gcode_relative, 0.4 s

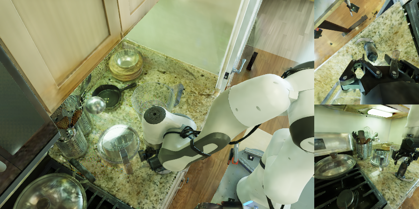R 418 123 98, 0 0 -100, 56 83 0, 74. Camera 198 465 1087, 30 -48 -83, -85 -53 0

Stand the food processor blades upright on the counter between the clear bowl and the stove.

G91 G1 X-17.5 Y-0.1 Z72.8 A0.1 B-0.4 C0.0 S87.8
